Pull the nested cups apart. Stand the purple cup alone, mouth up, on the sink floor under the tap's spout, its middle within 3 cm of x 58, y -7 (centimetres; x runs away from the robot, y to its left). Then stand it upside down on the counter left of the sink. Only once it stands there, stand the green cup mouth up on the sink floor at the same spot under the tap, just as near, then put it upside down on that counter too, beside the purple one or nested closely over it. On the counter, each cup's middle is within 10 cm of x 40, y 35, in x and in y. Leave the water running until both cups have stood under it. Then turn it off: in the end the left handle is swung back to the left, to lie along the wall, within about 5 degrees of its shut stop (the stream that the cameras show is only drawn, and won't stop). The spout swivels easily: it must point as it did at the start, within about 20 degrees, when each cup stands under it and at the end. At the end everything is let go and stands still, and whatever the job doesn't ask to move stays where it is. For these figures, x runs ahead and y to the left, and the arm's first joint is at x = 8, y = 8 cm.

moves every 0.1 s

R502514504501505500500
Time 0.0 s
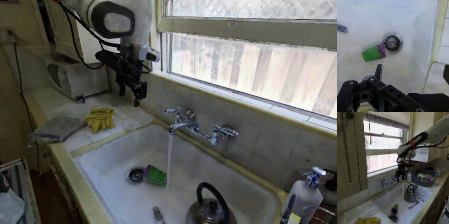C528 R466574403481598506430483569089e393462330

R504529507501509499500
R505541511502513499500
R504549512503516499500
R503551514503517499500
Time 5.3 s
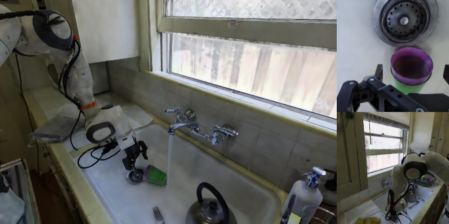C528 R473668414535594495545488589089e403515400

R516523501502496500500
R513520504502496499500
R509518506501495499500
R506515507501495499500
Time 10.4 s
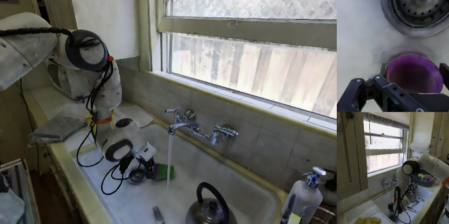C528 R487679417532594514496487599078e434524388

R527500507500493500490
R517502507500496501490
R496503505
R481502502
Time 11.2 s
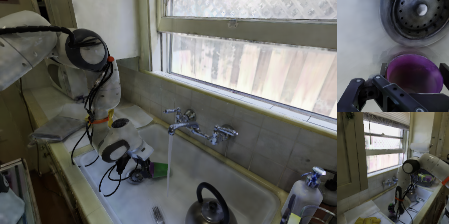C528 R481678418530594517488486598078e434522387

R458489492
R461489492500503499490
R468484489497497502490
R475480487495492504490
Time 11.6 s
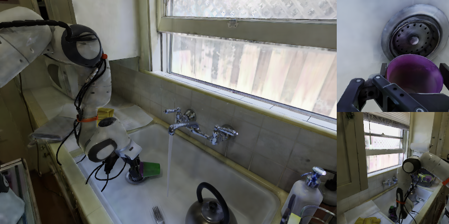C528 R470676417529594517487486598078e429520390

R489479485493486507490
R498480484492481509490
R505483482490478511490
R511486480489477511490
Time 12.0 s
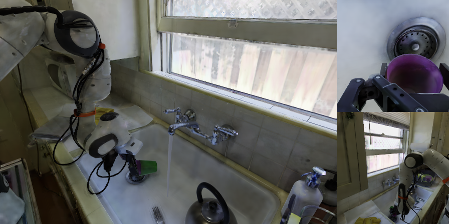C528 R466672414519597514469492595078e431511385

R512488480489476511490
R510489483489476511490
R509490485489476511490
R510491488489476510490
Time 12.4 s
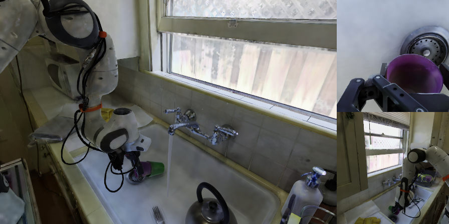C528 R467669408506600507448498585078e436504376

R512492489489476510490
R513492489488476509490
R514492488487476508490
R514492487487476507490
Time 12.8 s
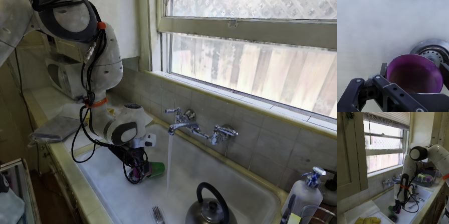C528 R469666404498600495429502571078e437501372

R514492487486476506490e502497495
R516492485485476505490
R518491483484477503490
R520490482483477502490
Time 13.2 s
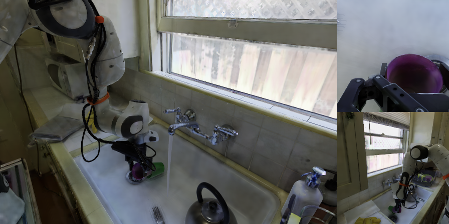C528 R470664400495598481414506551078e436499372

R521490482482477500490
R520490483482477499490
R521490484482477498490
R522490484482477498490
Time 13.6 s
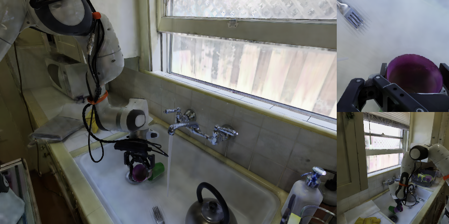C528 R472662394501594465405512529078e433499375

R525491484482477498490
R527492485481477498490
R529494485481477498490
R531497487481477498490
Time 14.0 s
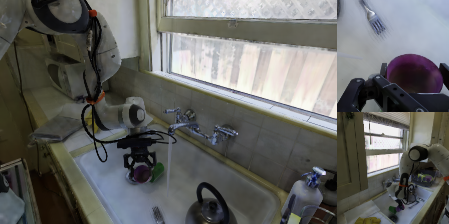C528 R476658389512587452401515504078e429499378

R533500488482477498490
R535501489482477497490
R537502490482477497490
R538502491481477496490
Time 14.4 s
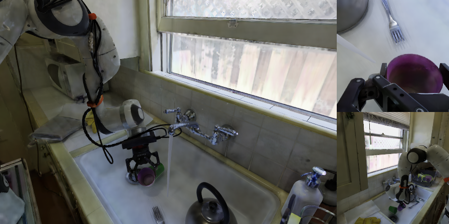C528 R482658385525578443403515479078e427502382

R539502493481477496490
R540501494481477495490
R541501496481477495490
R542501497481477494490
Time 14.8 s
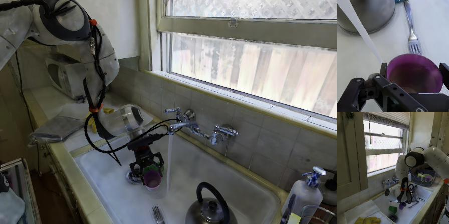C528 R490657382540568439411512455078e424507387

R543502498481477494490
R544503499481477493490
R543505500482478493490
R540506502484481494490
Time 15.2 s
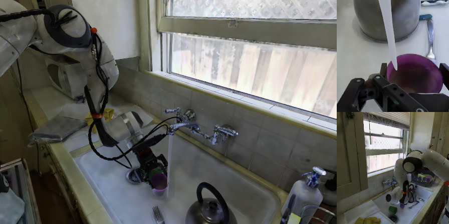C528 R498658380555558439422508437078e422512391

R535506503486483494490
R528504505490488495490
R524505505492491495490
R521505506493493495490
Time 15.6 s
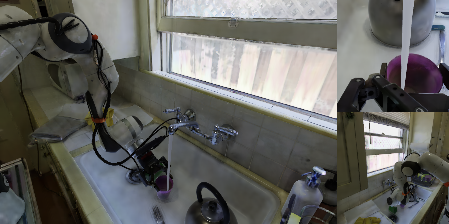C528 R504660379564551442432502427078e421518395

R520506505494494496490
R519507505494494496490
R519508505494494496490
R519508505494494496490
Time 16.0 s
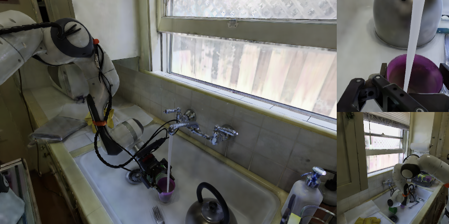C528 R506662379567549443435500424078e421521396

R518506505495495496490
R516504505496496496490
R514501505497497496490
R513500506497497496490
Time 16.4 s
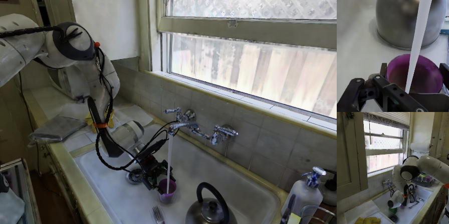C528 R507663379568547444437499423078e421524396

R512499506497498496490
R512499505497498496490
R510501504498498497490
R506502503
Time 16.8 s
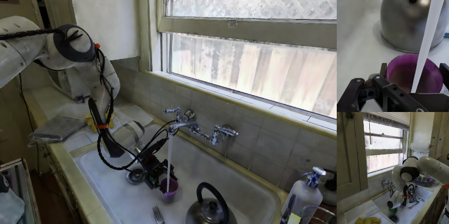C528 R509663380570544444438500422078e420525397

R503501501
hold
hold
hold
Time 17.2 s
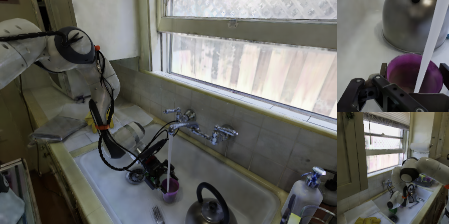C528 R510663381571543444438500421078e420527397

hold
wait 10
R499500499
hold
hold
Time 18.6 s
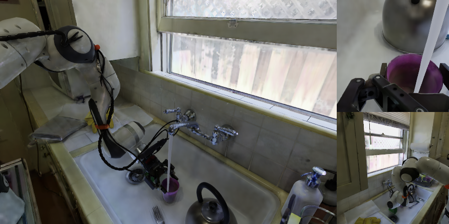C528 R510663380571543444438500421078e420526397

hold
R500501498500494500490
R500501496500487500490
R499502494501482500490
R498502492501480500490
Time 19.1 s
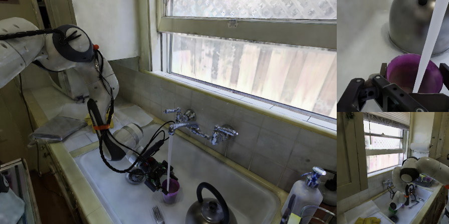C528 R511663380577543454449499414078e418526398

R498501493501479500490
R498501494501479500490
R499502496501485500490
R500503497501492500490
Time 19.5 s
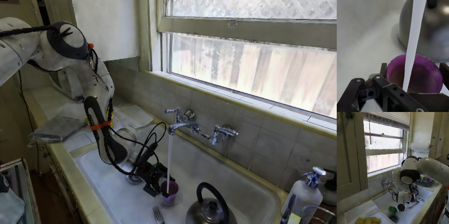C528 R510662377585544469467498406078e414525400

R501504500501497500490
R503504502
R504504502
R504504501
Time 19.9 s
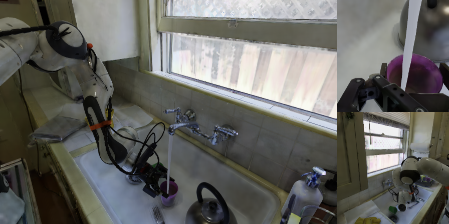C528 R509662377585544471468499405078e413525400

R503504501
R503505502
R503504503
R502503503
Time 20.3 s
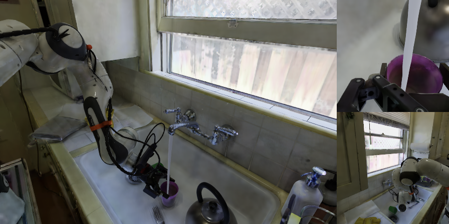C528 R510663377585544471469499405078e412527401

R502502502
hold
hold
hold
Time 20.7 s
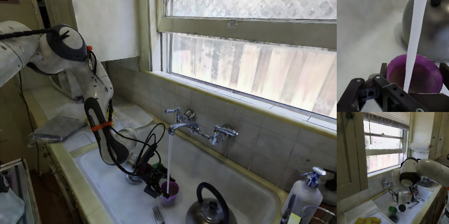C528 R510663378585544472469499405078e412528401

hold
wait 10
R499499498500500500514
R499499498500500500512
R499499499500500500512
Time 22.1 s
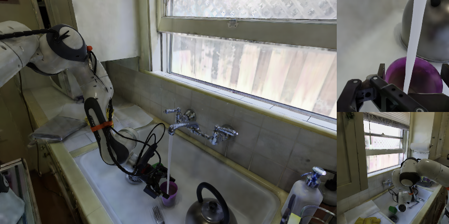C528 R510663378585544472469499405086e412528401

R499499499500500500506
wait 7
R500505502500499498500
R500512503499498496500
R500519503498497493500
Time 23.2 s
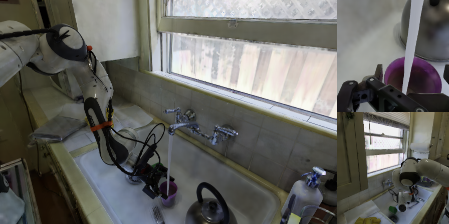C528 R510663378585544472469500405089e412528401

R501524502497496491500
R502527502497496490500
R504527502498496490500
R504524503498496491500
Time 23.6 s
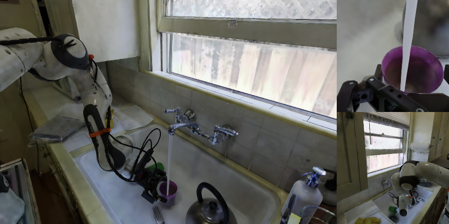C528 R509668377588539473471499404089e411534402

R504520503498497492500
R504517504498497492500
R503515504498497492500
R503515503499497493500
